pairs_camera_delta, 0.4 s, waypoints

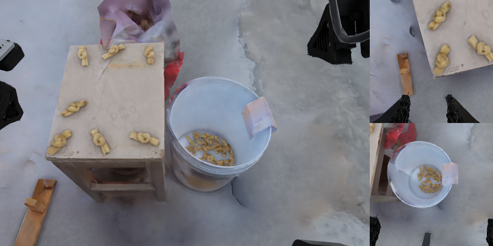R 216 -105 347, -15 -2 99, 98 -11 15, 94. L -294 -19 429, -1 18 98, 97 26 -4, 35. Camera 553, 7 -47 -88

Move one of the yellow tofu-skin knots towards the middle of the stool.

L: position x=+14 y=+32 z=+104 rotation rx=-5.5 ry=+5.8 rz=+10.9 grip=-1
